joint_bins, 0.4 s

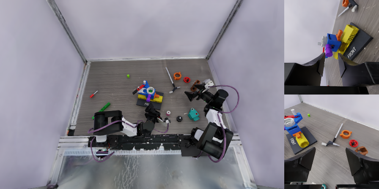R joints -29 63 22 28 -64 -12, 308 -301 174, 80 59 -9, 59 -81 1, 88. L joints -83 106 35 63 -58 65, 204 -34 127, 91 -41 -9, -20 -25 -95, 39. Camera -164 11 956, 49 2 -87, -1 -100 -3

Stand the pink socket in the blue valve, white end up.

128 128 128 128 128 128 255 153 113 179 17 216 65 130
